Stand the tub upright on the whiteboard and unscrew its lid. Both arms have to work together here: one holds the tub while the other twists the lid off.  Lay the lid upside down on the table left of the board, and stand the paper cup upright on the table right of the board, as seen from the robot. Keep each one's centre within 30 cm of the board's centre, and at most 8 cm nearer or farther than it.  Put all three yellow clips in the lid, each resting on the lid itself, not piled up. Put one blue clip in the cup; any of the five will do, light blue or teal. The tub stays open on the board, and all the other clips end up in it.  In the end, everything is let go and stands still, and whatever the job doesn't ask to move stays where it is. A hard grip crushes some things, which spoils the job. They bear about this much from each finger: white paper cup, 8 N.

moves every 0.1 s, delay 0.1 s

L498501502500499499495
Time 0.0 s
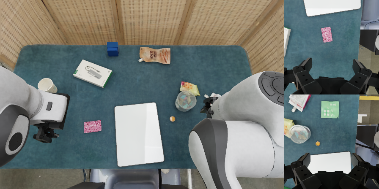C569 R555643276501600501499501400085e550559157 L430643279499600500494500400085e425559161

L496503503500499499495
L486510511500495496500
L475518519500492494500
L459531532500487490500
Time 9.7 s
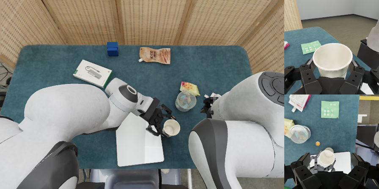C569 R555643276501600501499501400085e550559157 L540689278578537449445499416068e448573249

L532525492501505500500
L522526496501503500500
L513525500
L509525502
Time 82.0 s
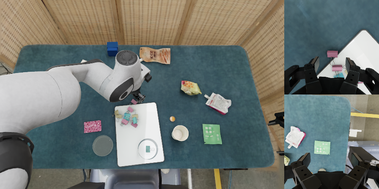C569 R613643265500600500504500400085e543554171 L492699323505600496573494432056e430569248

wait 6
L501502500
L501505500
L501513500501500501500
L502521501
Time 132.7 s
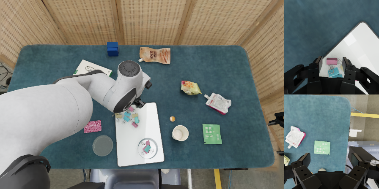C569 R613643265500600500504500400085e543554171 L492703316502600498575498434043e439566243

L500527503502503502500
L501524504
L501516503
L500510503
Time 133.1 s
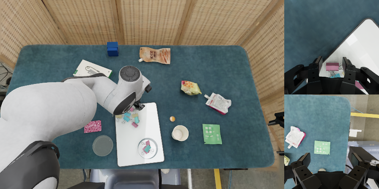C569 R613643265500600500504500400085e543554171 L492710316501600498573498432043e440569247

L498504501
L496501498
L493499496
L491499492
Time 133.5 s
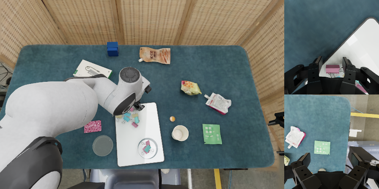C569 R613643265500600500504500400085e543554171 L491712316502600498573498432043e440570248

L491499491
L491498491
L492497493
L492495495
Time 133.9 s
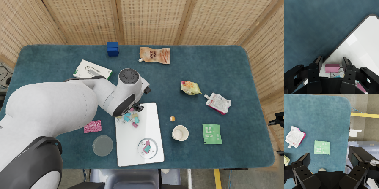C569 R613643265500600500504500400085e543554171 L491713315502600498574498432043e440570248

L492495495502500502460
L492495495502500502460
L493496495501500502461
L495497494501499502470
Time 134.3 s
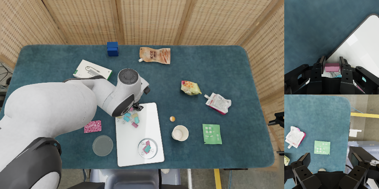C569 R613643265500600500504500400085e543554171 L490712315501600499573498432029e440569247

L497497496501499502472
L498497498501500501472
L500498500501500500472
hold
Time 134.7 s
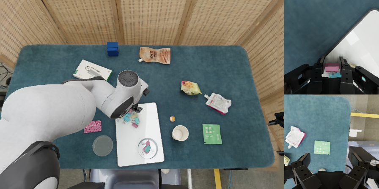C569 R613643265500600500504500400085e543554171 L489711313500600500574500432029e440568246

hold
hold
hold
hold
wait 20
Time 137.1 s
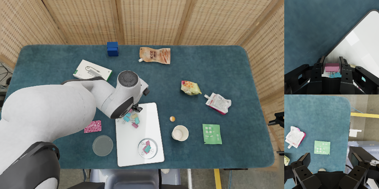C569 R613643265500600500504500400085e543554171 L489711314500600500574500433029e440568246

hold
L500482499
L500465499
L504438487
L505415473
L509424448499503503490
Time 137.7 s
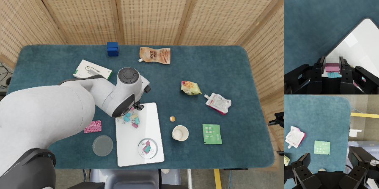C569 R613643265500600500504500400085e543554171 L493701314503600500576498435029e440564239

L511442425499503503490
L513468403499503504490
L514487391499502504490
L514496391499501504490
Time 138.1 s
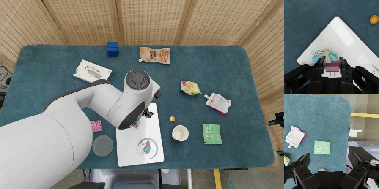C569 R613643265500600500504500400085e543554171 L502687293503600499574497433029e440556221

L513497397500500503490
L509497417502499503490
L504496434503499502490
L496497459504499502490
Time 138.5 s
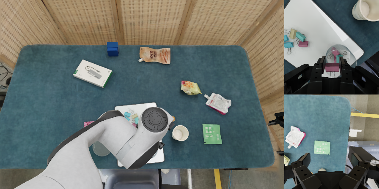C569 R613643265500600500504500400085e543554171 L511687265501600497573497432029e441552206

L491498478503499502490
L488503491503499501490
L488508496
L489523497
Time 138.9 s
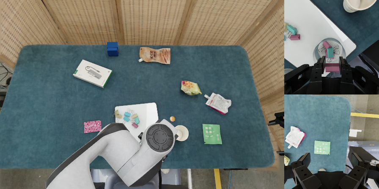C569 R613643265500600500504500400085e543554171 L511686260501600499573498432029e441552202

L490536496
L491542496
L492542496
L494531497
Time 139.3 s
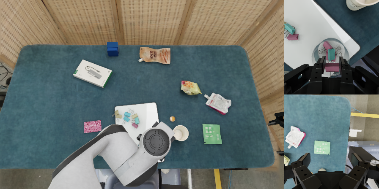C569 R613643265500600500504500400085e543554171 L510695260501600501574500432029e442553207

L495519498
L495509499
L495503500
L495502500
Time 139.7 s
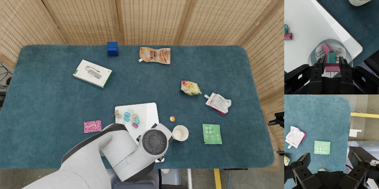C569 R613643265500600500504500400085e543554171 L510699259501600499574498433029e444554213

L495502500
L495502499
L496502498
L497501498
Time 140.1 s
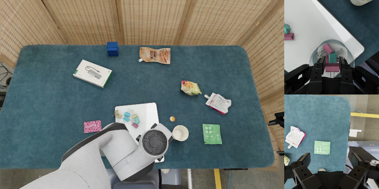C569 R613643265500600500504500400085e543554171 L509700260501600500574500432029e444554213

L498501498
L499500499
hold
hold
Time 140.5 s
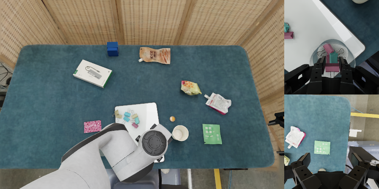C569 R613643265500600500504500400085e543554171 L508700259500600500574500432028e444554213

hold
L500499501500500500514
L500498501500500500506
L500484501500500500506
L500470501
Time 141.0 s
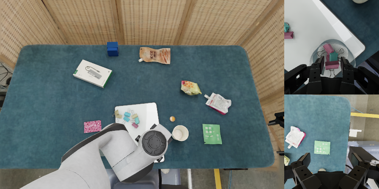C569 R613643265500600500504500400085e543554171 L508700259500600500574499433034e443553211

L498447502
L495428502
L483434514504501498500
L472448523507500494500
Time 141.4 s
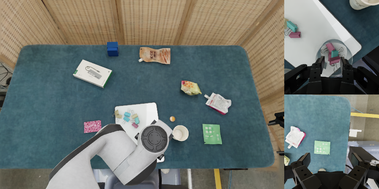C569 R613643265500600500504500400085e543554171 L508686262501600501575500434034e440552200

L451469538509498489500
L435486548510496486500
L430496555512496484500
L431500556513496484500
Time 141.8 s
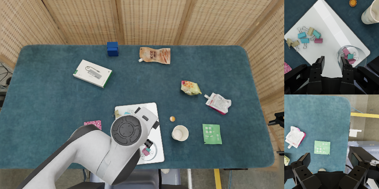C569 R613643265500600500504500400085e543554171 L492678278513598513579497439034e434551190

L448506543511498487500
L464512531508499490500
L486533515504501494500
L499553506502502497500
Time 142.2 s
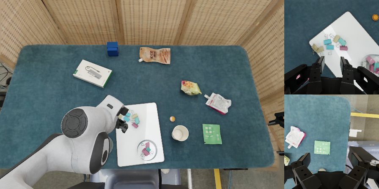C569 R613643265500600500504500400085e543554171 L476680290524594524582494443034e431551195

L505560502500503500500
L506561502499503502500e543514573
L506544506499503502500
L507526511500503502500
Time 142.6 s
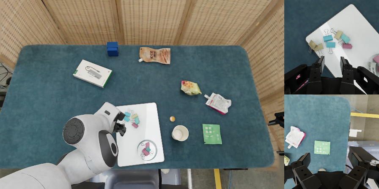C569 R613643265500600500504500400085e543554171 L476695287525594523581493442034e436552209

L507512513501503501500
L507503512
L507500508
L507500506
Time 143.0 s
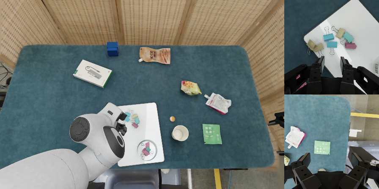C569 R613643265500600500504500400085e543554171 L476698289524594523581494442034e440554215

L506501504
L504502502
L502502501
hold
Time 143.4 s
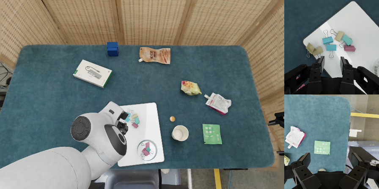C569 R613643265500600500504500400085e543554171 L478698290525594524580494440034e441554216

hold
hold
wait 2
L500502500500499500491
L500505500500499500491
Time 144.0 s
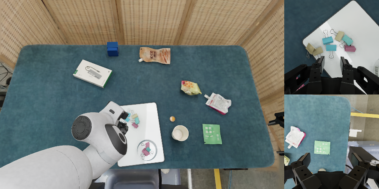C569 R613643265500600500504500400085e543554171 L477698290524594524580494440031e442554217

L500513501501498501494
L500520503501497501500
L502523504501497502500
L504524506
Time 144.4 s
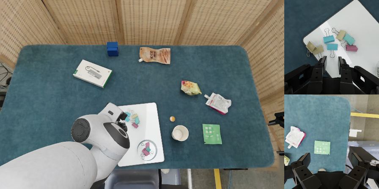C569 R613643265500600500504500400085e543554171 L477702290524594525582494443025e444556220

L505520507
L505517507
L504513507
L503511507
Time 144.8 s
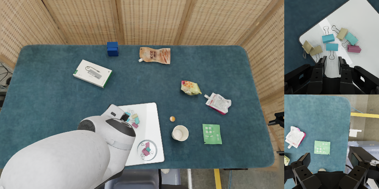C569 R613643265500600500504500400085e543554171 L478707291523594525582495443025e448559226

L502509507
L502508506
L502506505
L502504504
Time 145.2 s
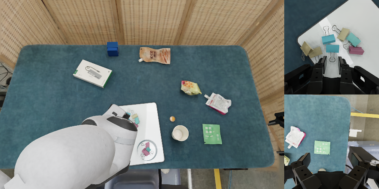C569 R613643265500600500504500400085e543554171 L478710292523594525582496443025e451561228

L501502503
L501500503
L501499502
L501499502
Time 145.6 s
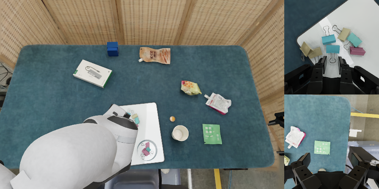C569 R613643265500600500504500400085e543554171 L479710292522594525582496443025e451561229

L501499502
hold
L500500501500500500475
L500500500500500500475
L500501500500500500479
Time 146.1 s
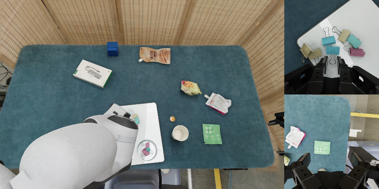C569 R613643265500600500504500400085e543554171 L479710293523594526582496443014e451561229

L500501500500500500487
L500501500500500500487
L500501500500500500487
hold
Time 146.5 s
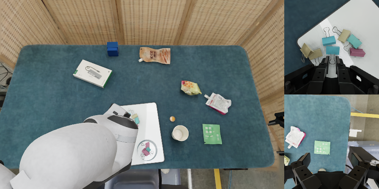C569 R613643265500600500504500400085e543554171 L479710293523594526582496443014e451561229

hold
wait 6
L500497499
L500494500
L500487500
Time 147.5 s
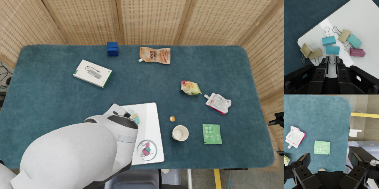C569 R613643265500600500504500400085e543554171 L479710293523594526582496443014e451561229

L500480499
L500471497
L500467494
L500455492500498500490
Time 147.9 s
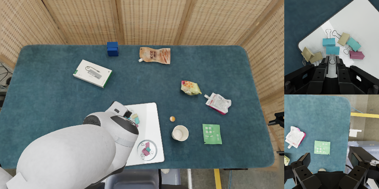C569 R613643265500600500504500400085e543554171 L480707295522594525581496442014e449560227

L514429487497498502490
L528406481495498504490e434468403
L552400472490498507490e443473406
L573396461485498511490e454478414
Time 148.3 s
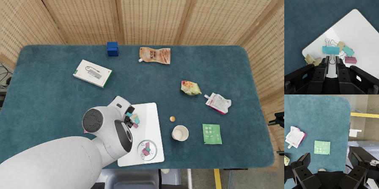C569 R613643265500600500504500400085e543554171 L486696298524594524580494441014e443555219

L591411451481497518490e476485442
L602428446479496526490e499495474
L608447449479495531490e521506509
L612465457480495533490e541518541
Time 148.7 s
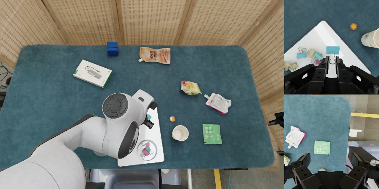C569 R613643265500600500504500400085e543554171 L511679286521598505578487438014e440553212

L605491470483494530490e555530565
L598516482485495525490e564542580
L573534494488495517490
L548542503490495512490
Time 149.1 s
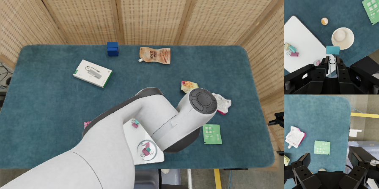C569 R613643265500600500504500400085e543554171 L541675274497599490580496440014e451559221

L522531509494495509490
L507513510498496507490
L499497508501497505490
L496488506503498505490
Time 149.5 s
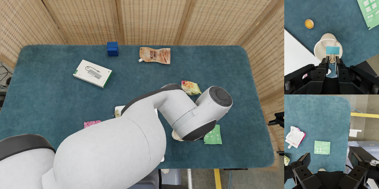C569 R613643265500600500504500400085e543554171 L549687275494598482581495442014e460567233

L493486504504498505490
L492487503504498505490
L494490501503499503490
L495493499
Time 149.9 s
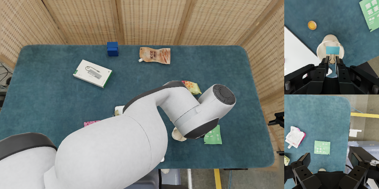C569 R613643265500600500504500400085e543554171 L548684276491598484582499443014e461567233

L496496498
L496499499
L497501499
L497502499
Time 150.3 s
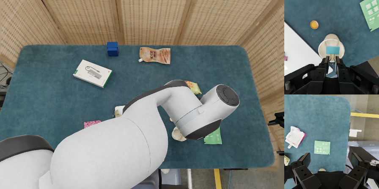C569 R613643265500600500504500400085e543554171 L548683276490598486582500443014e460567233

L497502499
L498501500
hold
hold
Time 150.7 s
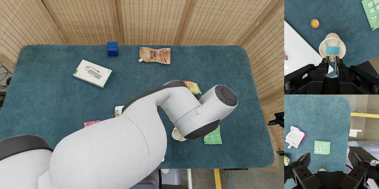C569 R613643265500600500504500400085e543554171 L546683276489598485582500443014e460567233

hold
L502500500
L502501500
L502501500
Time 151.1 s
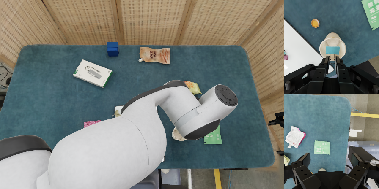C569 R613643265500600500504500400085e543554171 L547683276490598485582500443014e460566232

L502501501
L502501501
L501501501
hold
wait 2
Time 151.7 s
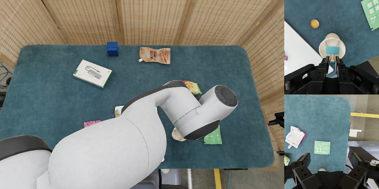C569 R613643265500600500504500400085e543554171 L547683276490598485582500443014e460567233

hold
L500501500
L500502501499500501490
L500506501497500502490
L499510501495500504490
L499518501492500505490
L500524501490500506490
L502528502489500507490
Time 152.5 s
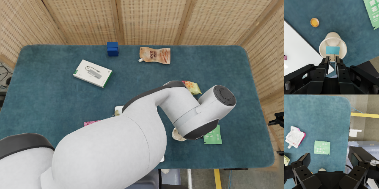C569 R613643265500600500504500400085e543554171 L545686275488598482582500443014e461569235

L504530502489500507490
L505526502490500506490
L506520502492500506490
L505512502494500504490
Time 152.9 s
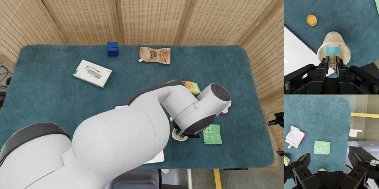C569 R613643265500600500504500400085e543554171 L545695275483595475583499444014e464574240

L505505502496500504490
L504501501497500503490
L503499501497501503490
L503498500498501503490
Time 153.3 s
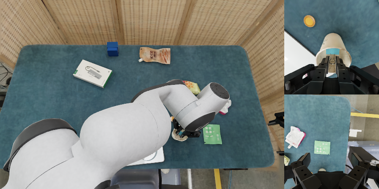C569 R613643265500600500504500400085e543554171 L546696276483595473583499444014e466576242

L503499500498501503490
L503500500
L502502500
L501502501
